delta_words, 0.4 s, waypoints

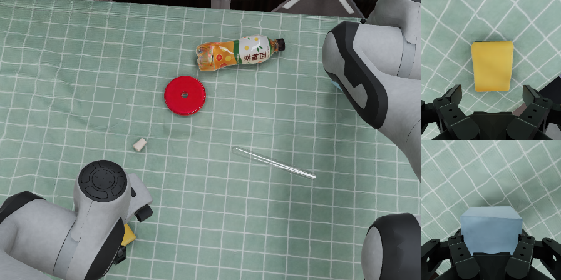R 327 1001 439, 0 100 -2, -64 -1 -76, 60. L -222 1009 89, -21 97 -15, 57 -1 -82, 85. Camera 1088, 0 96 28, 100 0 0

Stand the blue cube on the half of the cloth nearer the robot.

R left 106 up 17 near 101 tipaway 1 ccw 13 close 40 L near 1 tipaway 0
